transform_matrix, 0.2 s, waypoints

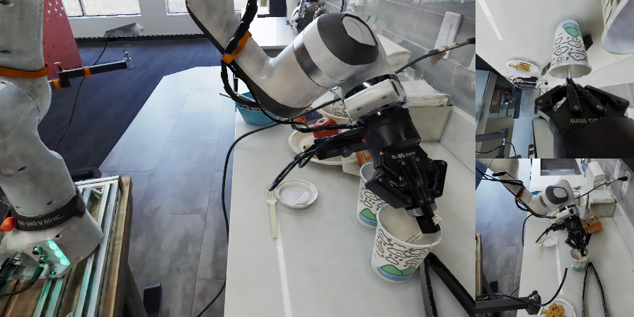R 609 -313 131, 6 -77 -63, 100 7 0, 3. Camera 292 -540 446, 17 82 -55, 97 -23 -4
matrix: -0.044 0.997 0.061 0.609 0.633 0.075 -0.770 -0.313 -0.773 0.005 -0.635 0.131; gripper: 0.003

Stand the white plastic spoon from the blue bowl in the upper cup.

gripper: 0.022
